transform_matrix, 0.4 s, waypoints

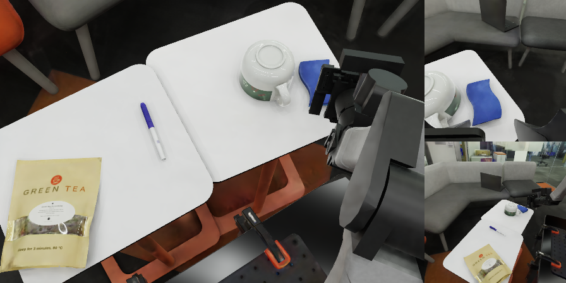R 317 -412 80, 63 -59 -51, -67 -74 1, 74. Camera 150 -1 750, 31 -20 -93, -53 -85 1
matrix: 0.382 -0.675 0.632 0.317 -0.335 -0.738 -0.585 -0.412 0.861 0.012 -0.508 0.080; gripper: 0.074

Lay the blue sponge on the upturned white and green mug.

matrix: 0.428 -0.665 0.612 0.314 -0.392 -0.747 -0.537 -0.389 0.814 -0.010 -0.580 0.047
